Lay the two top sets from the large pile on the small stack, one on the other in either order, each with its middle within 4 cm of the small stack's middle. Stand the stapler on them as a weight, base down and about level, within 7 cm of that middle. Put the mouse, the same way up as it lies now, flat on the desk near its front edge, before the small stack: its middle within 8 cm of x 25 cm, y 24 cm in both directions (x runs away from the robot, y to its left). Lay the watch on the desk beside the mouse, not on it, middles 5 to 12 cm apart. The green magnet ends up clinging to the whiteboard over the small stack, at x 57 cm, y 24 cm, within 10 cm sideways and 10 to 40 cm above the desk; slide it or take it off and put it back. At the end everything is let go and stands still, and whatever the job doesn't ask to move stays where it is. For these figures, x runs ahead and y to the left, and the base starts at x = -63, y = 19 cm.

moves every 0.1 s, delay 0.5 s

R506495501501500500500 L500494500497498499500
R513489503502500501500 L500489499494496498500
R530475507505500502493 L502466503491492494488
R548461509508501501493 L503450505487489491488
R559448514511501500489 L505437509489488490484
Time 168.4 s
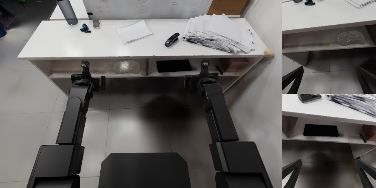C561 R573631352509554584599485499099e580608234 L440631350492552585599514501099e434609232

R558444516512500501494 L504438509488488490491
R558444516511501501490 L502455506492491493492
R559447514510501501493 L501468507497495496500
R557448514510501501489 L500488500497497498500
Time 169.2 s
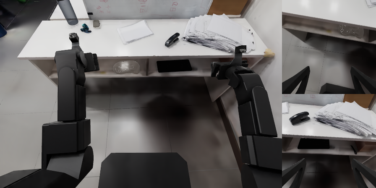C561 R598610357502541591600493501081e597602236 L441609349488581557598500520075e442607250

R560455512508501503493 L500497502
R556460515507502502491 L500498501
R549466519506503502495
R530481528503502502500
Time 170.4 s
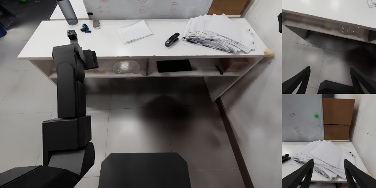C561 R643570378498514599600500502055e622576258 L441608349488582555597499522074e442606253

R498499502
R499499502
R499499502
hold
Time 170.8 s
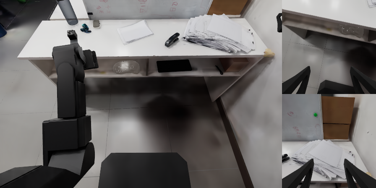C561 R644571380498515599600500502055e622574260 L441607349488582555597499522074e442606253

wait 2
B505501501
B510503501
B514504500
B518505500
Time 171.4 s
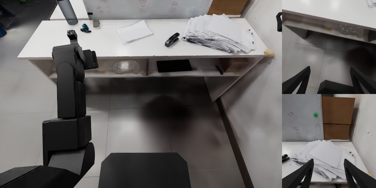C561 R644571380498515599600500502055e621574260 L441607349488582555597499522074e442606253

B519506500
B520507500
B520507500
B519507500
B519507500
B519507500
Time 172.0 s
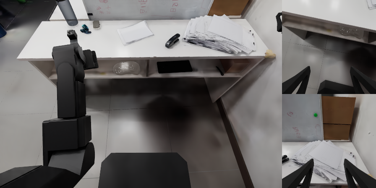C561 R642570380498515599600500502055e620573260 L439607348487582555597499523074e441605252

B519507500
B520507500
B520506500
B520506500
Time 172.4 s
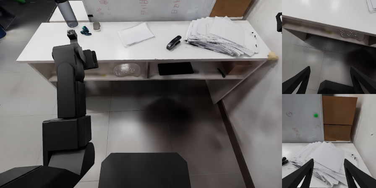C560 R642570383498515599600500502055e620574262 L439607350487582555597499523074e441606254

B520506500
B519507500
B519507500
B519507500
